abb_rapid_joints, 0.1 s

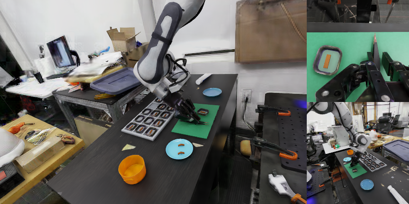R joints -9 43 9 -105 -7 106 4, 432 -3 24, -68 0 -73, -1 100 0, 21. Camera 225 530 450, 54 -70 -47, -84 -50 -22
MoveAbsJ [-9.1,43.1,9.2,-105.0,-7.0,105.6,3.5], vmax, fine, tool0;
g_MoveTo 21.0;

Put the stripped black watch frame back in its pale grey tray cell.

MoveAbsJ [-9.5,34.8,10.3,-112.6,-10.5,108.9,-0.4], vmax, fine, tool0;
g_MoveTo 25.2;
